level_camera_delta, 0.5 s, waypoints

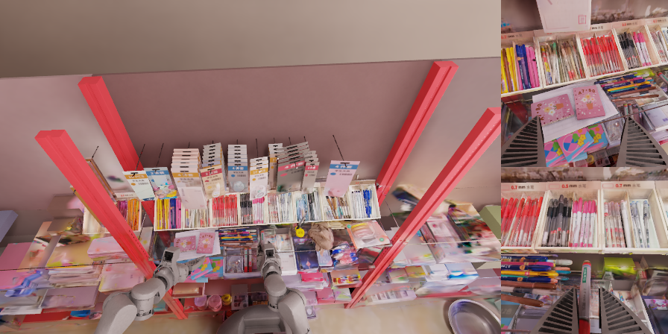R 40 1153 598, -9 53 84, 99 0 10, 30. L -278 1044 498, 16 67 72, 98 0 -22, 118. Camera 1421, -2 72 69, 100 2 0

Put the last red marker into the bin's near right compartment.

R501496501500501501475 L500500500500500500501
